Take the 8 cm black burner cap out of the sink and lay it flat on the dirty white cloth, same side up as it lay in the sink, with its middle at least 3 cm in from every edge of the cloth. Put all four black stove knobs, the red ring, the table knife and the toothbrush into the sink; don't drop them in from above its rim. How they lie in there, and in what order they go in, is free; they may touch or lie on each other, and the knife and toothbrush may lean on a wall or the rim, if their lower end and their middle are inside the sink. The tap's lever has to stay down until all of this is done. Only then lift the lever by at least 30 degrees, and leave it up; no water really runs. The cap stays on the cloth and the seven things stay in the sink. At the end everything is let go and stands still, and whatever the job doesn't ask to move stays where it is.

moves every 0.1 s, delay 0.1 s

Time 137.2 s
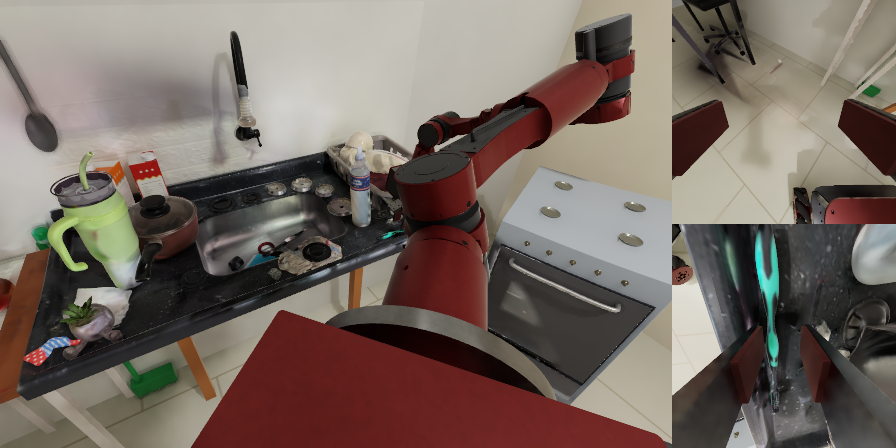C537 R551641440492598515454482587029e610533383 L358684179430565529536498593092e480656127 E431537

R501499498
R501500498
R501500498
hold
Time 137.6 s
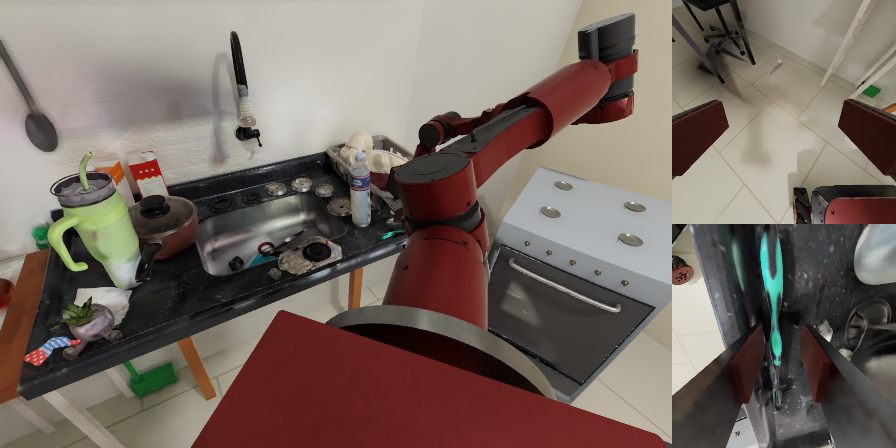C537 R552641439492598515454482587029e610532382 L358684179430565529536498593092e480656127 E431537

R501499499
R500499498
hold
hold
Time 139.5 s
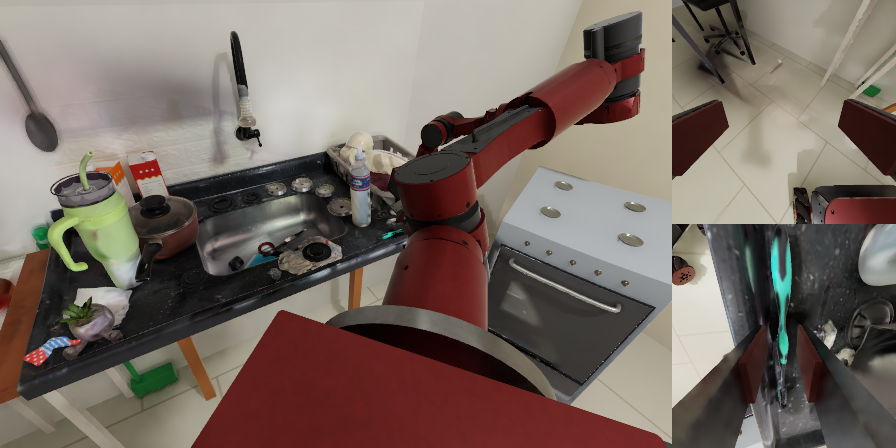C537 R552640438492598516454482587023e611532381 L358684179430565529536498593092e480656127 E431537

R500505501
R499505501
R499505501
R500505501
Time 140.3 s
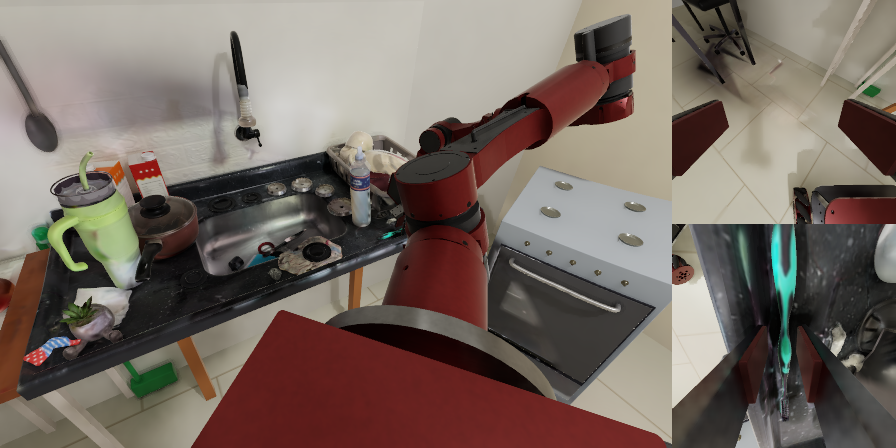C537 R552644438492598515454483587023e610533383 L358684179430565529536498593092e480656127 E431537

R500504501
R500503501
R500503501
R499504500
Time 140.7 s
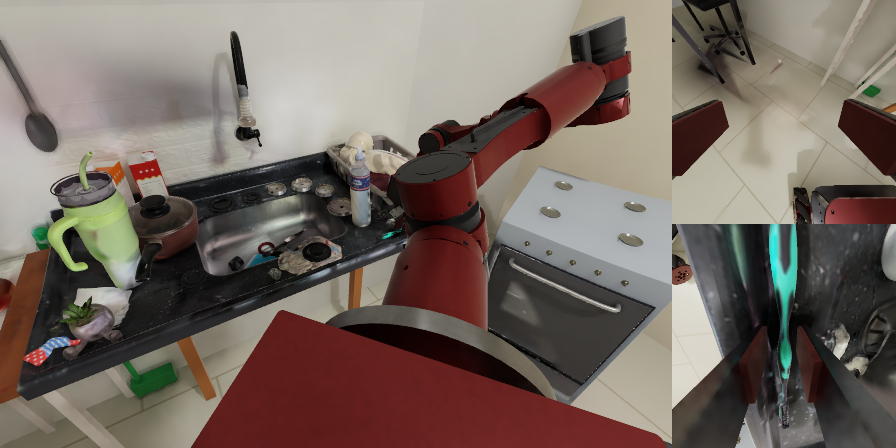C537 R552646439492598515454483587023e609533384 L358684179430565529536498593092e480656127 E431537

R499504500
R499504501
R500502500500500500477
R500500500500500500477
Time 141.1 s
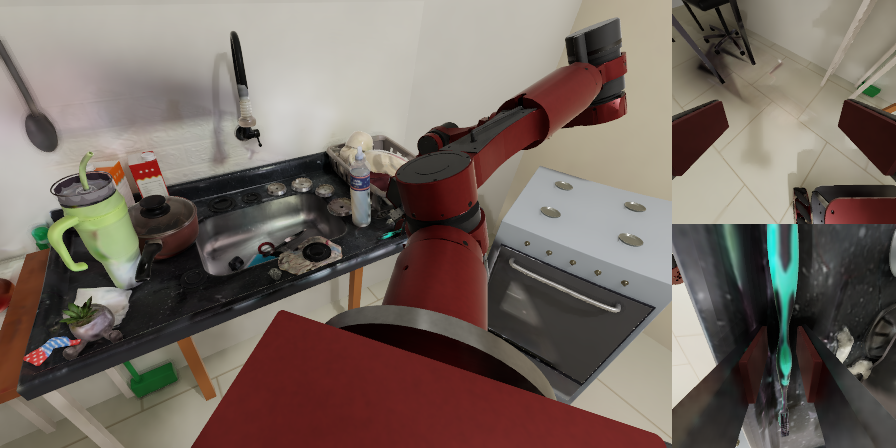C537 R552647439492598515454483587010e609534385 L358684179430565529536498593092e480656127 E431537

R500500500500500500491
R500501500500500500491
R500500500500500500491
R500489498
R501478496
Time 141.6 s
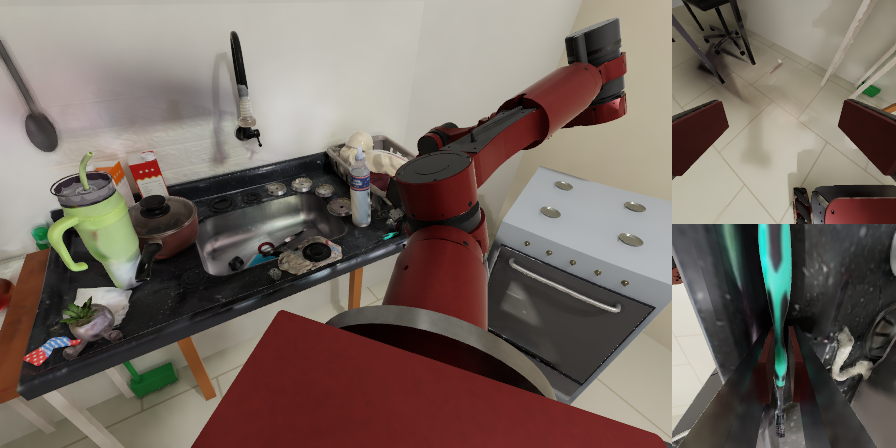C537 R552647439492598515454483587010e609533384 L358684179430565529536498593092e480656127 E431537

R489471488501498501491
R478468480501497501491
R472470477501496501491
R469473476502496501491
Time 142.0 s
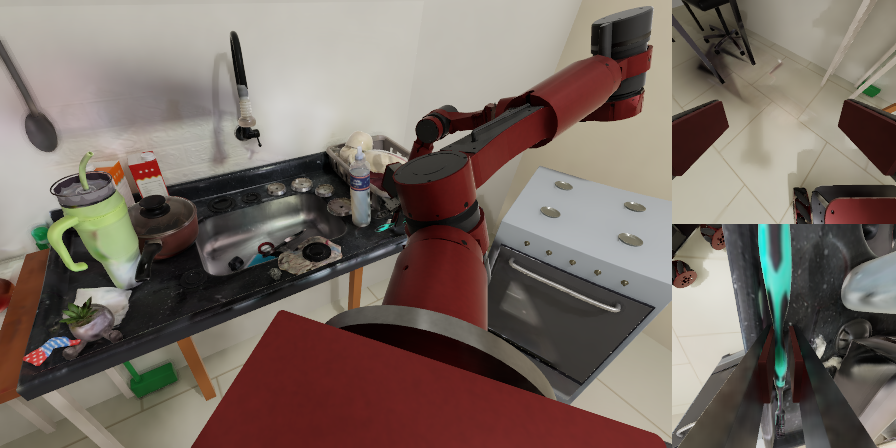C537 R545634432490598516452481585010e611530380 L358684179430565529536498593092e480656127 E431537

R466473477502495501491
R464473477502495501491
R464474478502495501491
R464474479502494501491
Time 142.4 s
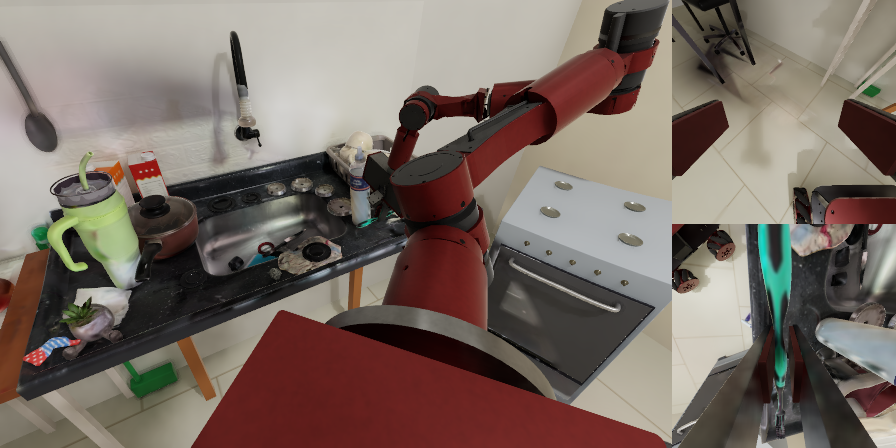C537 R530622422487597518447478582010e609528382 L358684179430565529536498593092e480656127 E431537

R463473481502494501491
R462473482502493501491
R460474484502493501491
R459474486502493502491
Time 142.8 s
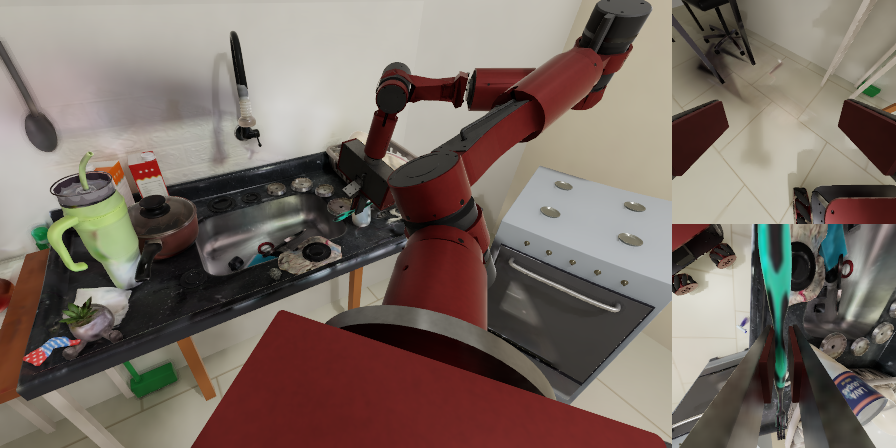C537 R514610414484597520440474576009e602529391 L358684179430565529536498593092e480656127 E431537

R459474491502492502491
R458474494503492502492
R465479497502494502492
R471484499502494501492
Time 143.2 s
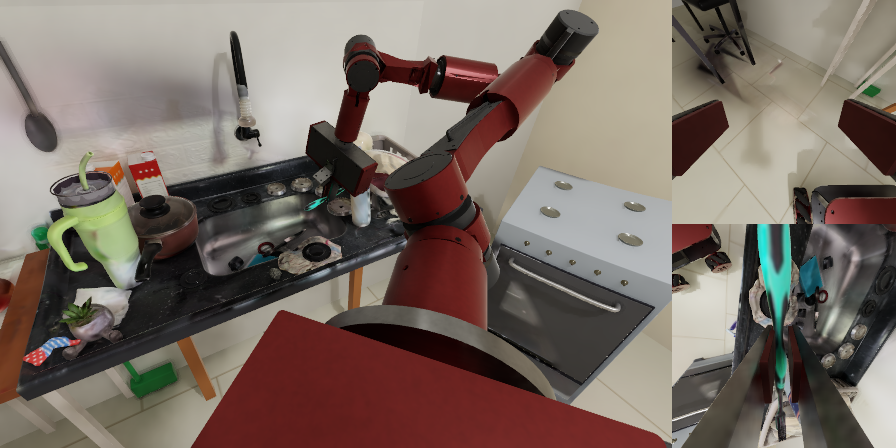C537 R496599411479595522433470568009e589533404 L358684179430565529536498593092e480656127 E431537

R485492500501497500492
R497499499
hold
hold
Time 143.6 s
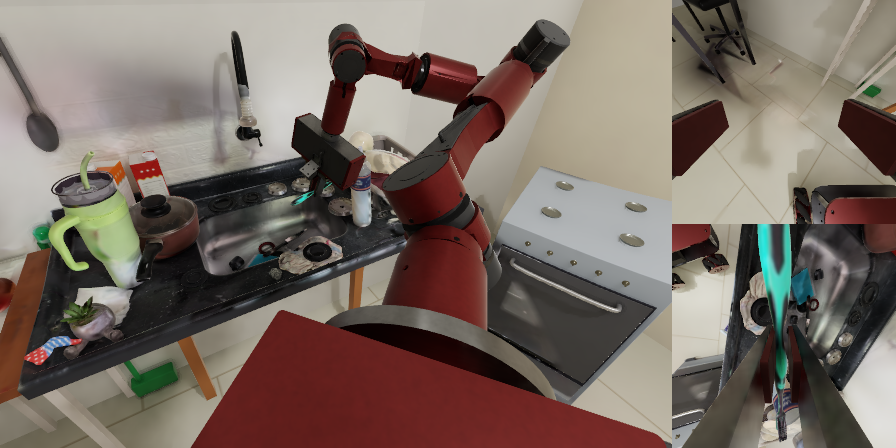C537 R491596410478595522430469565009e582536409 L358684179430565529536498593092e480656127 E431537

hold
R498501501499500501492e500501500
R492505503497501502492e497506503
R484509506494503503492e492511507
R477514509491504504492e487516510
R471520512489505504492e483521512
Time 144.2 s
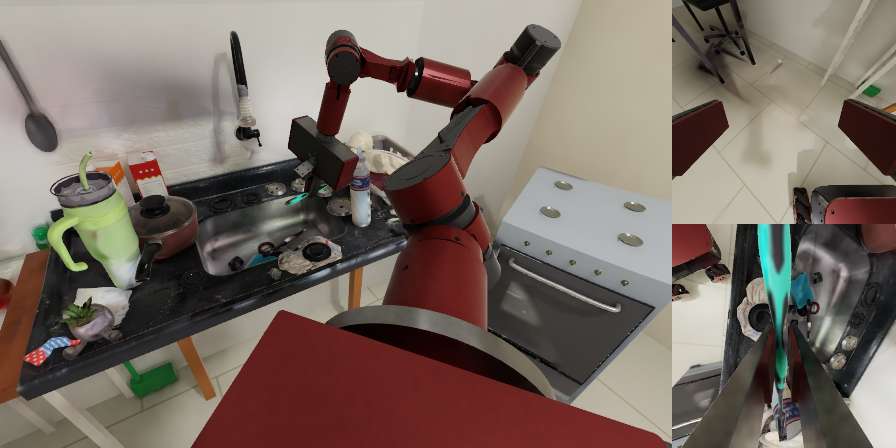C537 R485600413475596514435472570009e579540412 L358684179430565529536498593092e480656127 E431537

R467527515488506504492e478523514
R465535518487506503492e475525514
R465543521488507501492e470526514
R466551523490508499492e466525513
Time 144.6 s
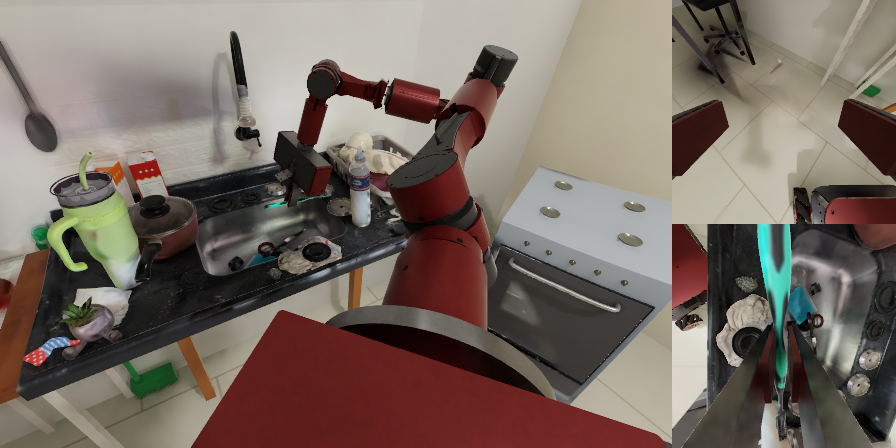C537 R472612420472596501442482580009e570549417 L358684179430565529536498593092e480656127 E431537

R469557524492508498492e463522512
R473561525495507496492e461519510
R481565527498506493492e458517509
R486562529502505492492e457513507
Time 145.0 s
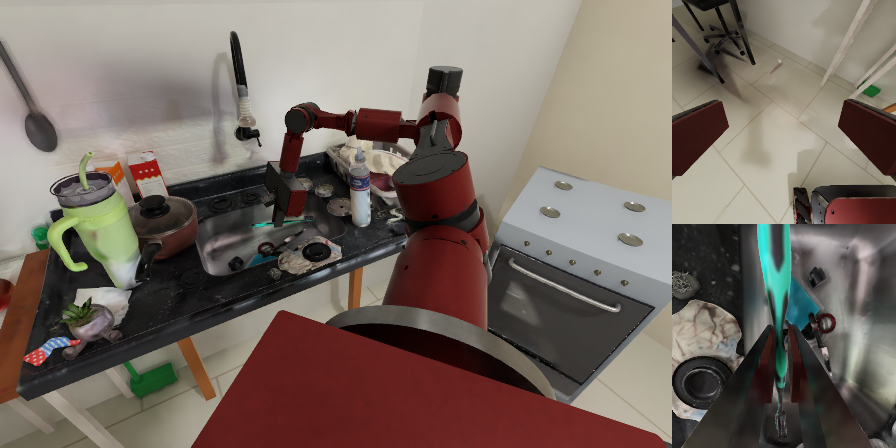C537 R461638432476597494452493588009e555558422 L358684179430565529536498593092e480656127 E431537

R490557532505503491492e457509504
R495550534507502491492e458506503
R499541536508502491492e462504501
R500530537509500492492e465502499
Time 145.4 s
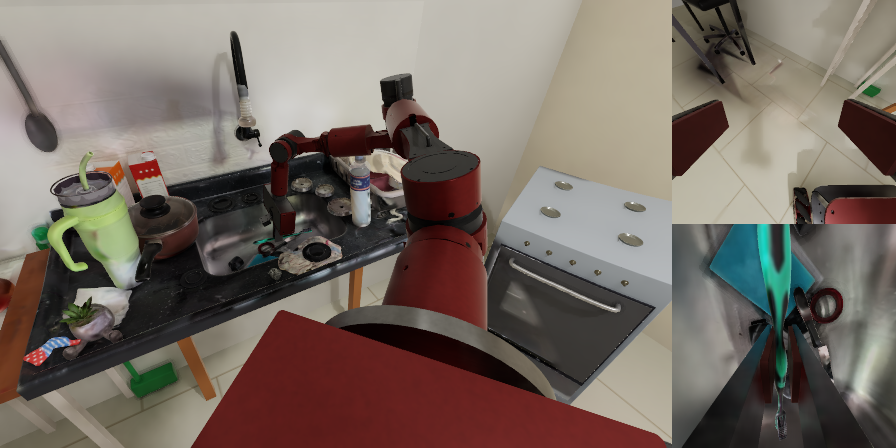C537 R458661447489599503456492590009e537562424 L358684179430565529536498593092e480656127 E431537

R500522534510500494492e470500498
R500513530509500495492e477499498
R500507524507499496492e482499498
R499503513504499498492e490499499
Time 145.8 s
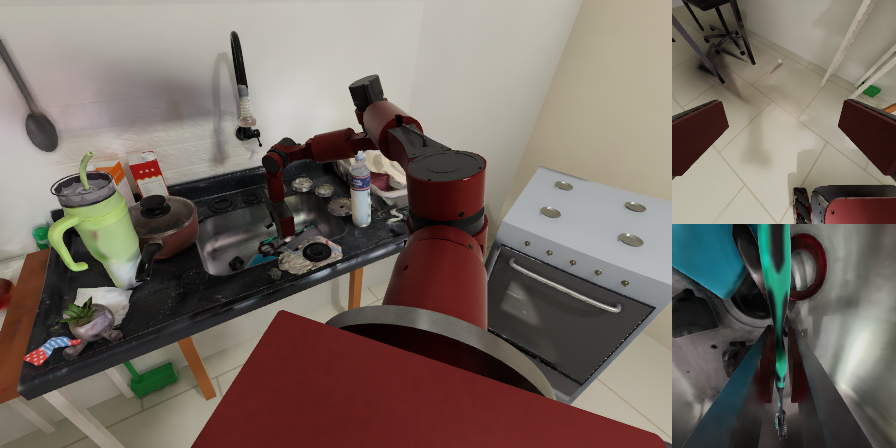C537 R459670461498599516455485588009e525562423 L358684179430565529536498593092e480656127 E431537

R499501504e496500500
hold
hold
hold
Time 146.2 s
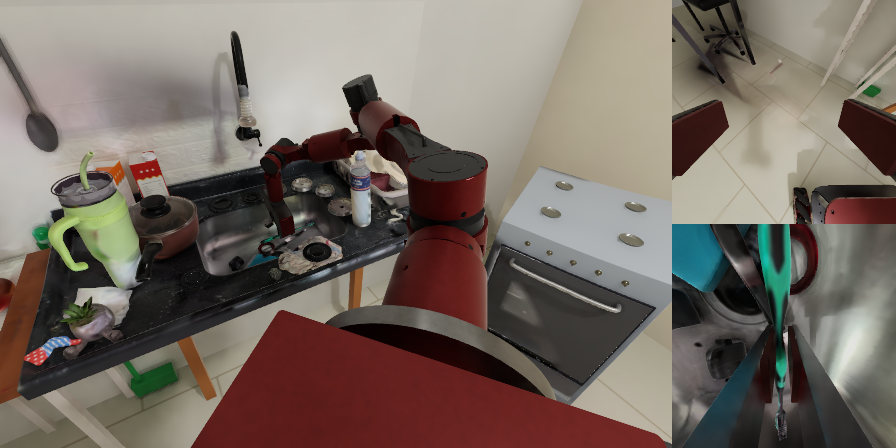C537 R458670463500598519455483587009e523562423 L358684179430565529536498593092e480656127 E431537

hold
R500503500
R500507500
R500508500
R500508500
R500508500
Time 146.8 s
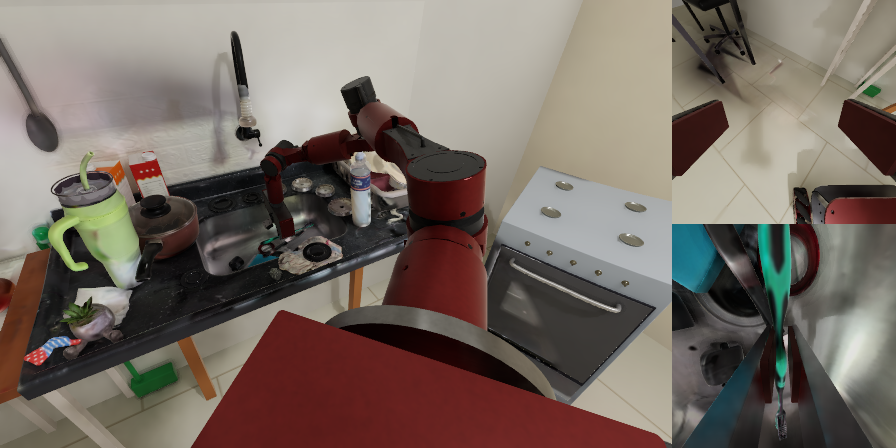C537 R458673463499598519454483587009e522563423 L358684179430565529536498593092e480656127 E431537

R500508500
R500505500500500500522
R500501500500500500522
R500500500500500500507
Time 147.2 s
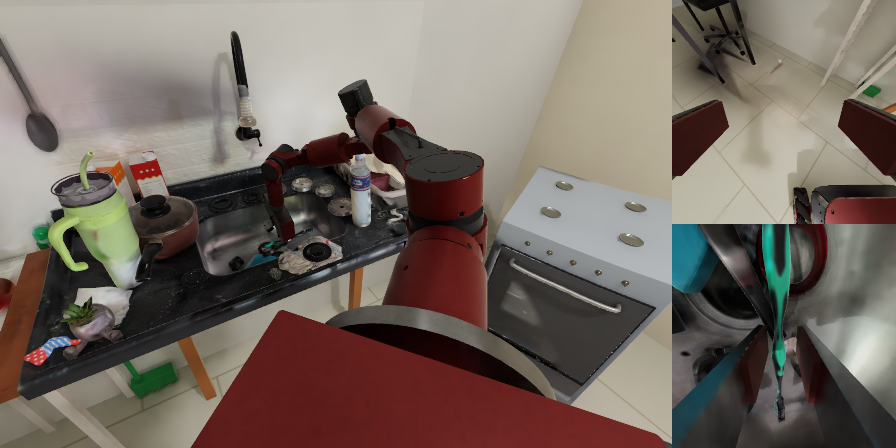C537 R458675463499598519454483587027e522564423 L358684179430565529536498593092e480656127 E431537

hold
hold
hold
R500490500
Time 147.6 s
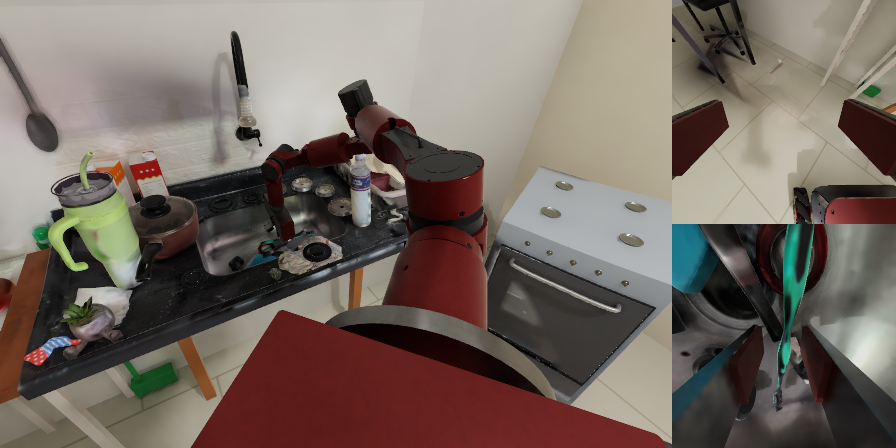C537 R458675463499598519454483587030e523563423 L358684179430565529536498593092e480656127 E431537

R500479500
R504468497498501503500
R509460494497502505500
R514457494495503509470
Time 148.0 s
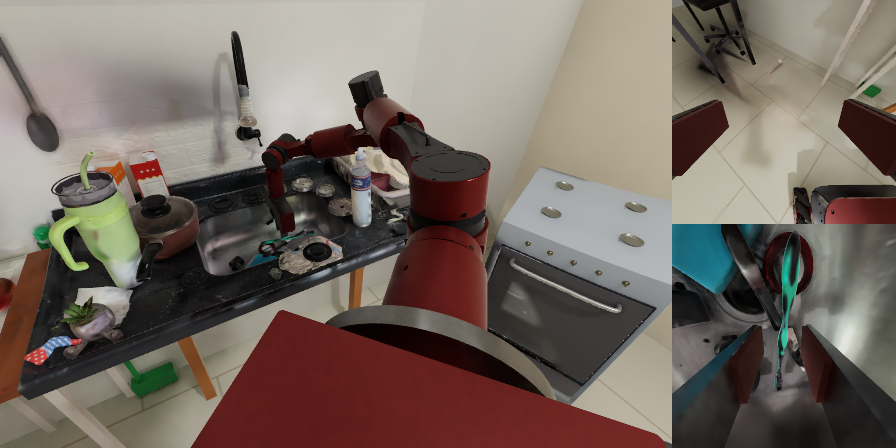C537 R459665462497598517455483588030e528559423 L358684179430565529536498593092e480656127 E431537

R515457494493503512470
R512462501492504513495
R506467507492504513500
R500471515492505513500
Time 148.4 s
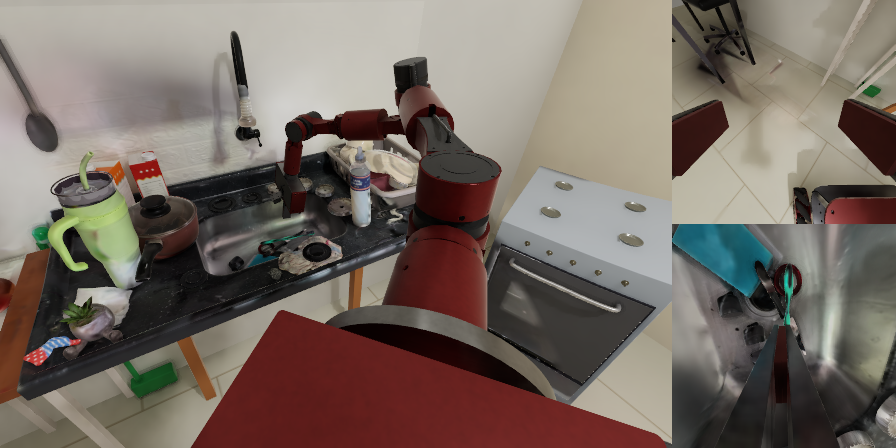C537 R464647461480598507462486591000e545554423 L358684179430565529536498593092e480656127 E431537

R494473521492505513500
R491478521493504511500
R490483519495503509500
R495492511498501504500
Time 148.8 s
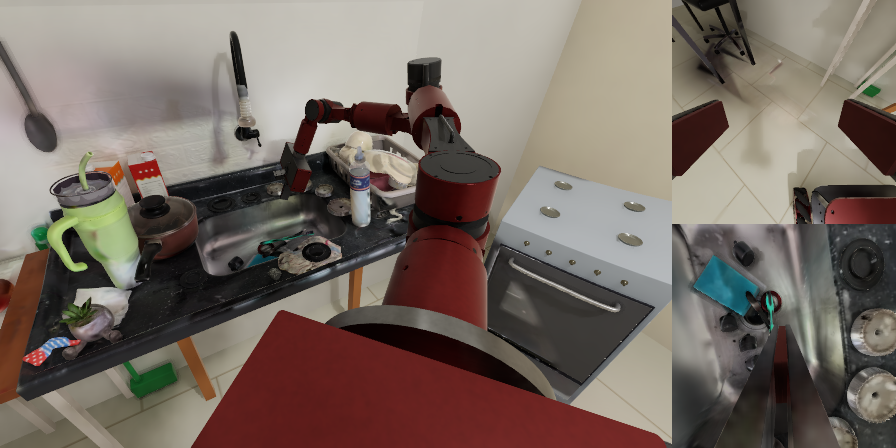C537 R461635470461592498471489595000e549554423 L358684179430565529536498593092e480656127 E431537

R499498502
hold
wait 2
R496499502499502502500e500500500
R488493508498507508500e502499500
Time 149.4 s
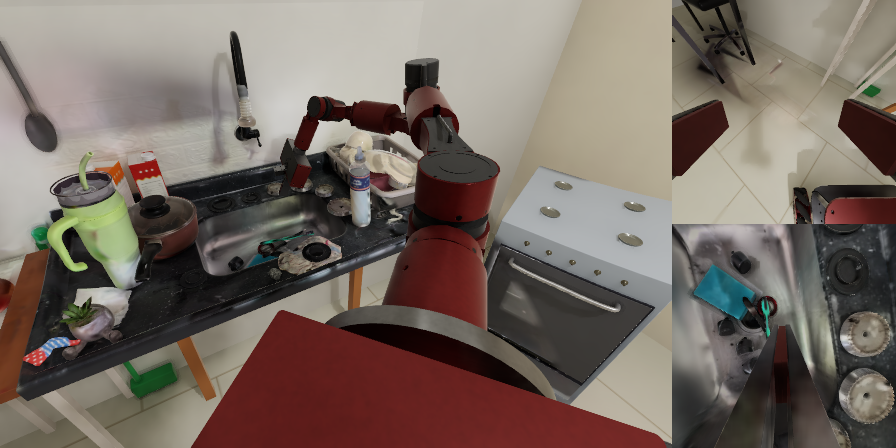C537 R460634471461592498471490595000e548554423 L358684179430565529536498593092e480656127 E431537

R479485516497514514500e505498499
R475477525496519518500e506497499
R476471533496522520500e506496499
R482469539496524520500e507495499
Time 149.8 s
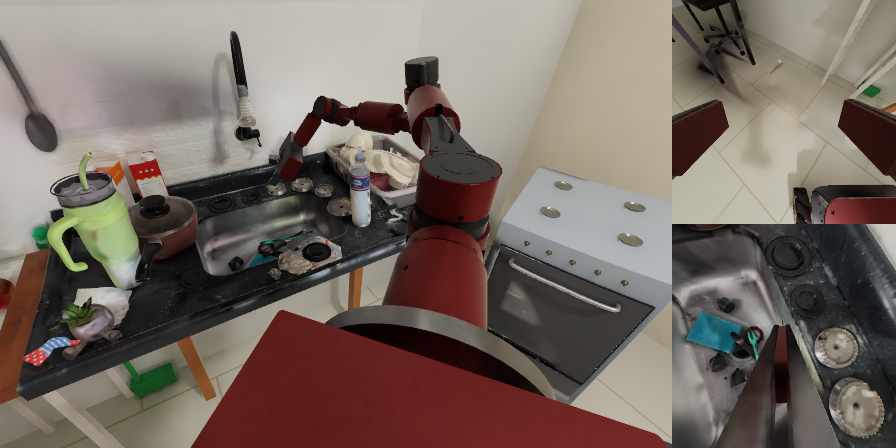C537 R451627479441581505496491600000e549553423 L358684179430565529536498593092e480656127 E431537

R489469540496523519500e506496499
R496475534496518515500e505497499
R500485522498511509500e502498500
R501495508499504503500e501499500
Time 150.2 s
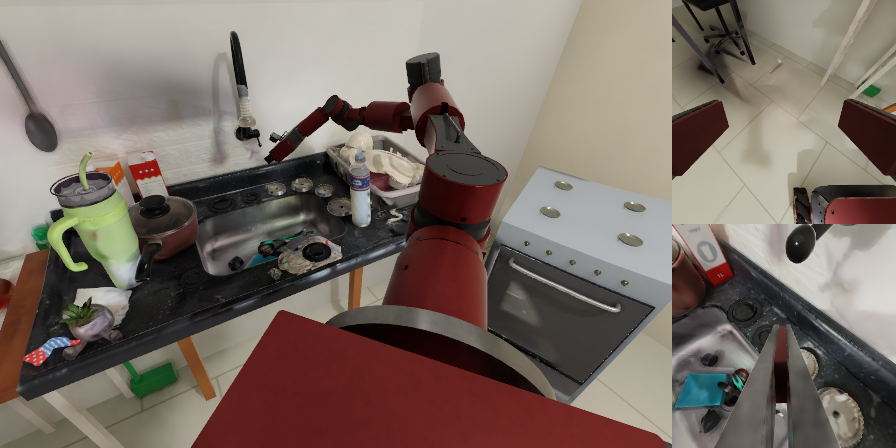C537 R447615495427565521527499596000e552552422 L358684179430565529536498593092e480656127 E431537

hold
hold
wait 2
R495497503
R491495506
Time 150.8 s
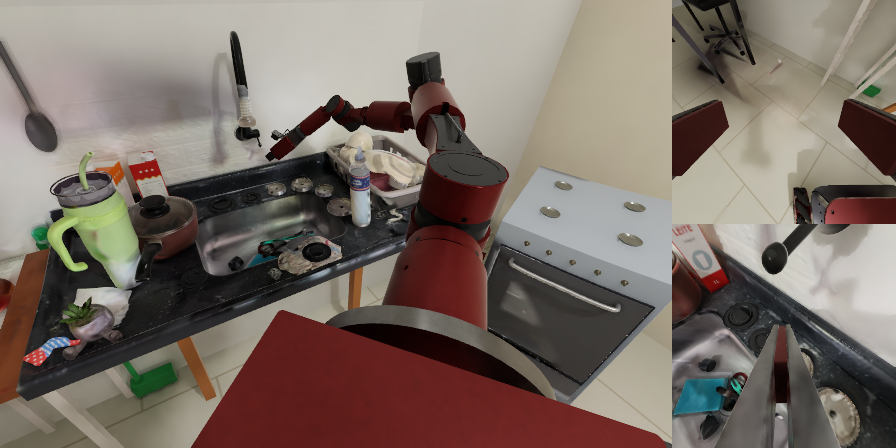C537 R447614496427564522529500596000e551551422 L358684179430565529536498593092e480656127 E431537

R490495506
R491492505
R492489505
R495488503
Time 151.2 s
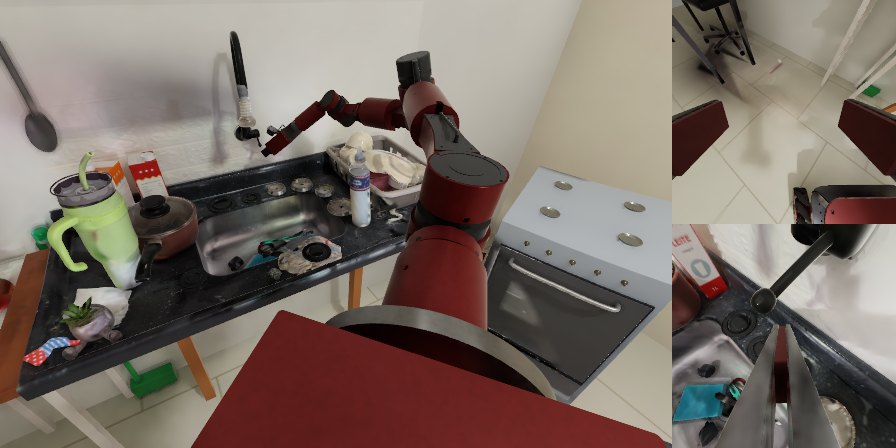C537 R444611499427564522529501596000e547551423 L358684179430565529536498593092e480656127 E431537

R498488501
R499487500
R500487500
R500487500
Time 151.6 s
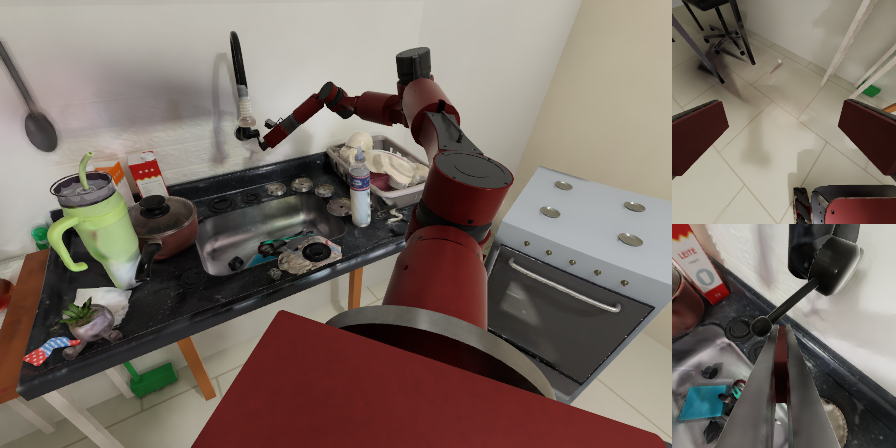C537 R443606499427565522529500596000e545549423 L358684179430565529536498593092e480656127 E431537

R499486500
R499486500
R499487500
R500488500
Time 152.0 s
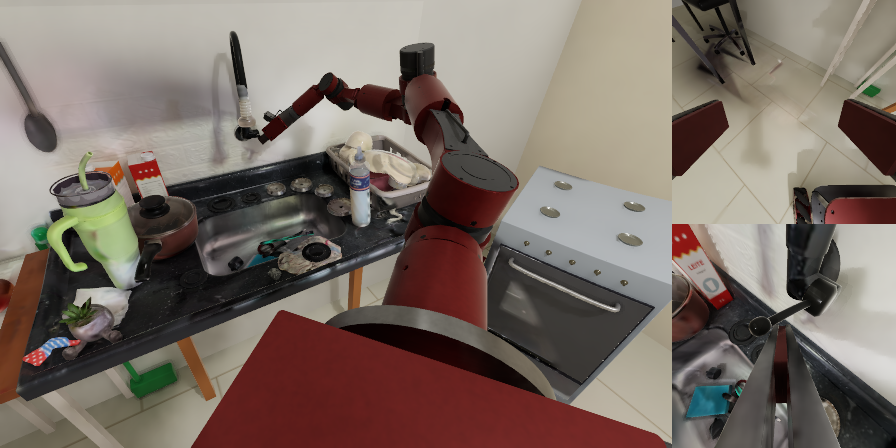C537 R443600500427564522529500596000e546547423 L358684179430565529536498593092e480656127 E431537

R500487500
R504493499
R508499499
R510501499
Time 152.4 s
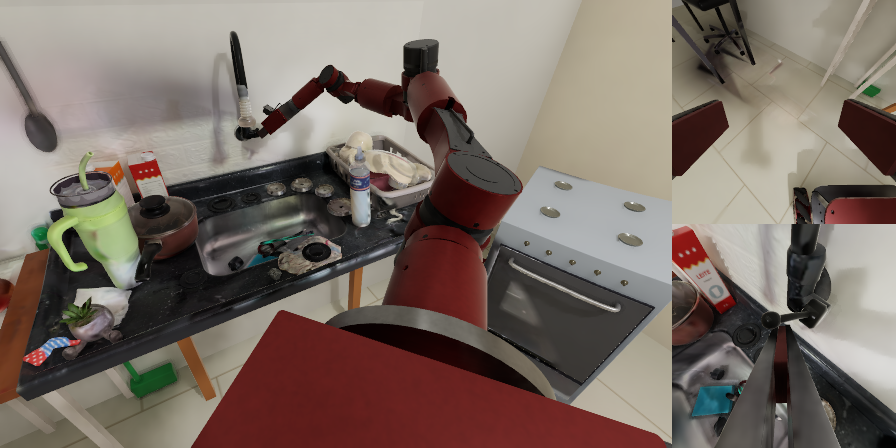C537 R443596499426564522529501596000e547546422 L358684179430565529536498593092e480656127 E431537

R511501499
R511501499
R510501498
R513494498
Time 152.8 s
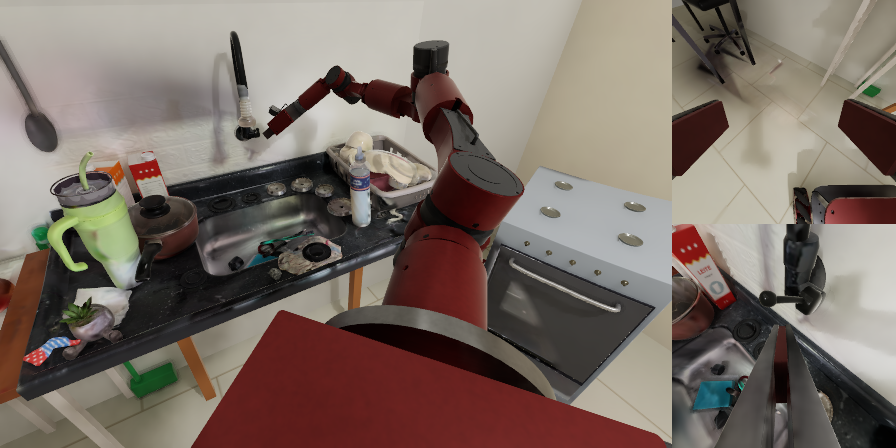C537 R448597499426564522529501596000e551546422 L358684179430565529536498593092e480656127 E431537

R516488499
R522480498
R529474497
R531472497501501500540
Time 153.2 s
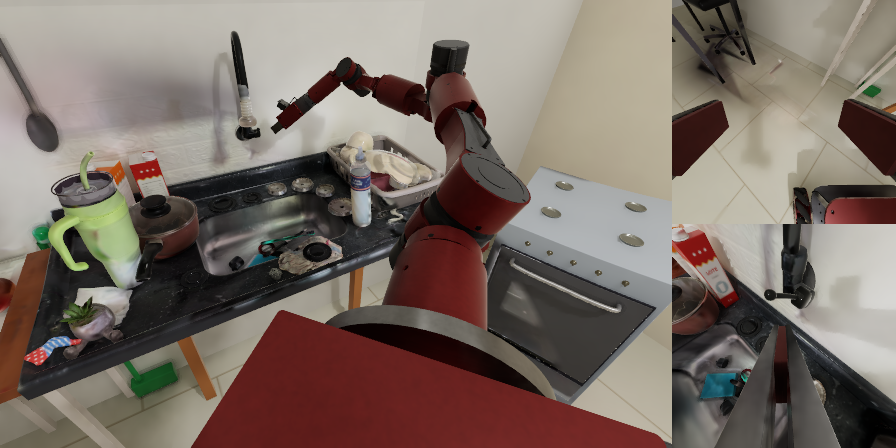C537 R456590497427564522529501596000e558546420 L358684179430565529536498593092e480656127 E431537

R530472496501501500540
R524477497500500501540
R518482498500500501540
R509492500500500500535
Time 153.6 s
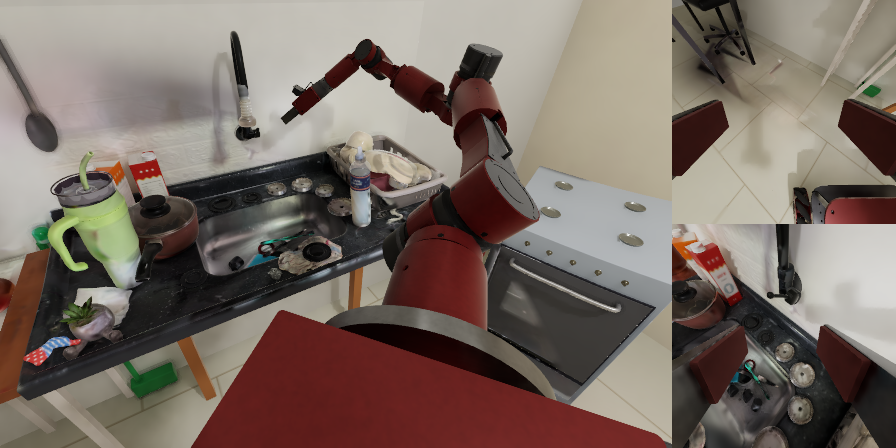C537 R468580496427564523529500596067e567547418 L358684179430565529536498593092e480656127 E431537

R502498500500500500516
hold
hold
hold
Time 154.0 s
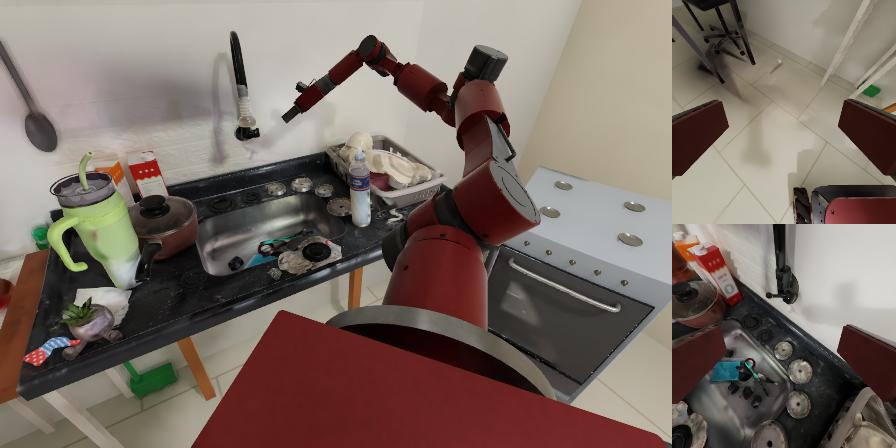C537 R469579496427564523530500596092e568548418 L358684179430565529536498593092e480656127 E431537

hold
hold
hold
hold
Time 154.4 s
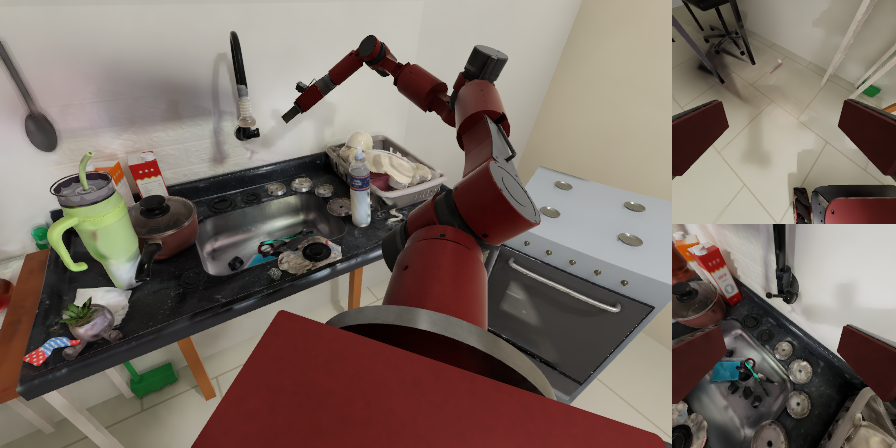C537 R469579496427564523530500596092e568548418 L358684179430565529536498593092e480656127 E431537

hold
hold
hold
hold
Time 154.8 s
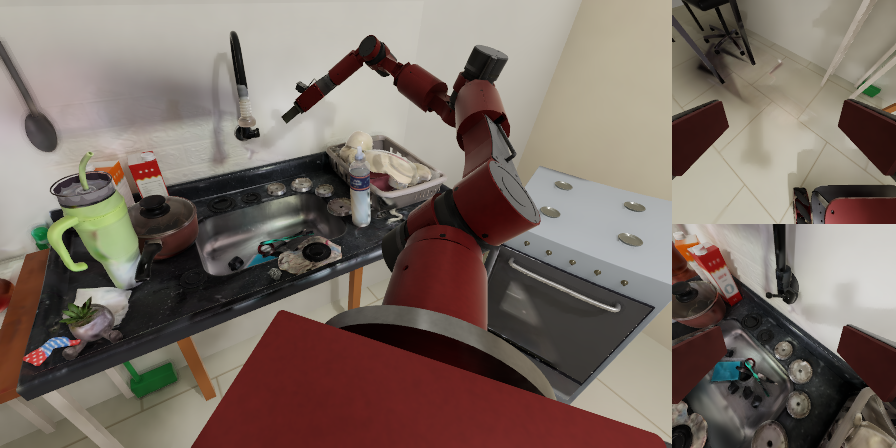C537 R469579496427564523530500596092e568548418 L358684179430565529536498593092e480656127 E431537

hold
hold
hold
hold
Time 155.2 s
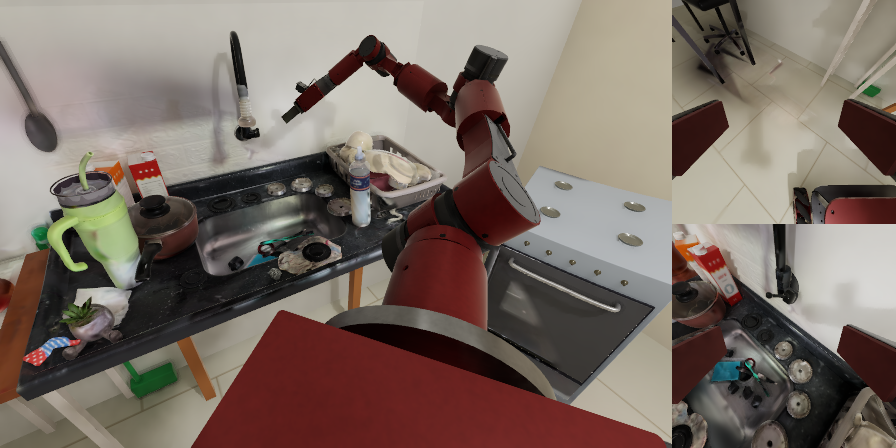C537 R469579496427564523530500596092e568548418 L358684179430565529536498593092e480656127 E431537

done
